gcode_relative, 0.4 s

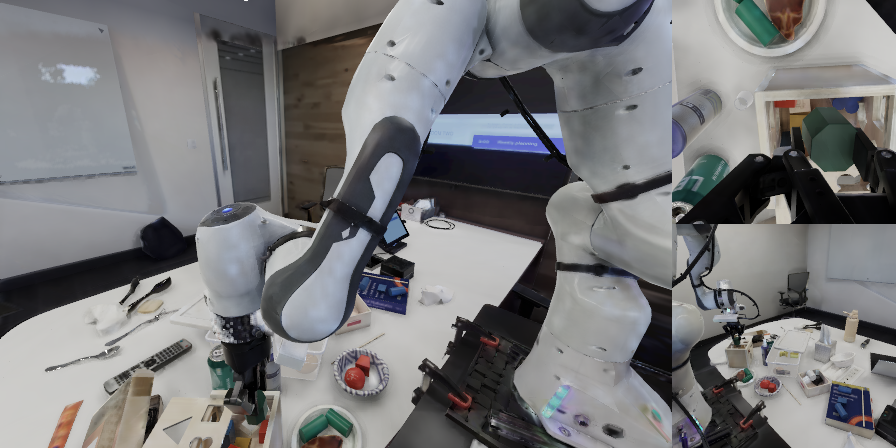R 397 383 205, 2 -6 -100, -60 80 -6, 39. Camera 78 553 654, 62 -71 -34, -75 -67 3

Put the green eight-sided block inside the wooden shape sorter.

G91 G1 X6.3 Y8.5 Z-0.4 A0.4 B-0.7 C2.7 S0.0
